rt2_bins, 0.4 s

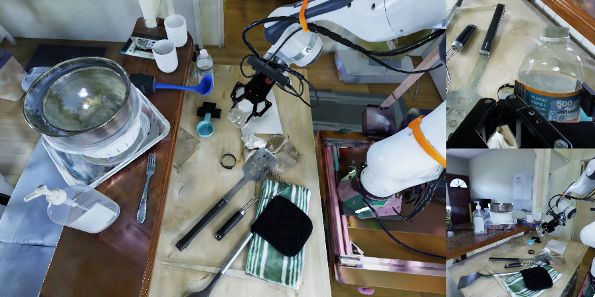R 467 -161 181, 49 71 -51, 86 -50 14, 62. Camera 475 308 862, 4 -45 -89, -100 -9 0

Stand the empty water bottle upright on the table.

0 165 153 121 181 107 115 191
